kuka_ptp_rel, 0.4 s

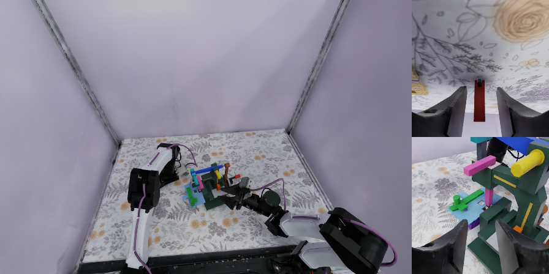R joints 35 79 17 67 -25 2, 254 -31 172, 48 87 8, 88 -48 1, 36. L joints -14 139 116 -76 -12 54, 416 271 18, -10 24 -97, -94 -35 0, 37. Camera -95 53 879, 70 -5 -72, -9 -100 -2

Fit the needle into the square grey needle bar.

R: GRIP(36.1)
L: PTP_REL {A1 -0.03, A2 -0.07, A3 -0.13, A4 0.04, A5 0.01, A6 -0.02}
L: GRIP(38.0)
